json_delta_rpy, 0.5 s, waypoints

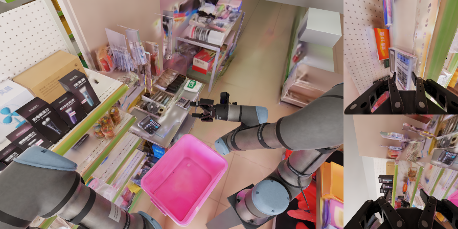R 452 -194 547, 61 77 -17, -3 -18 -98, 88. L 420 544 330, 50 68 -54, -44 -34 -83, 50. Camera 16 107 1186, 56 -26 -79, -42 -91 0

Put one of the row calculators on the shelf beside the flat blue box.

{"right": {"position": {"x": 0.0, "y": 0.1, "z": -0.1}, "rotation": {"roll": -0.1, "pitch": 0.0, "yaw": 0.0}}, "left": {"position": {"x": -1.9, "y": -76.5, "z": 67.1}, "rotation": {"roll": -1.4, "pitch": 2.0, "yaw": 0.1}, "grip": 0.74}}
